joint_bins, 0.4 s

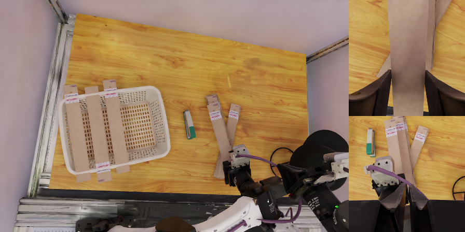R joints 39 65 91 -72 24 24, 228 -198 338, 76 8 -65, 10 -100 -1, 4. L joints -73 136 123 -66 -31 -86, 203 -166 85, 54 -3 -84, 23 -96 18, 43. Camera 302 198 827, 13 -19 -97, -2 -98 19

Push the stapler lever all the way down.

128 126 133 125 130 127 13 137 141 148 131 129 137 1
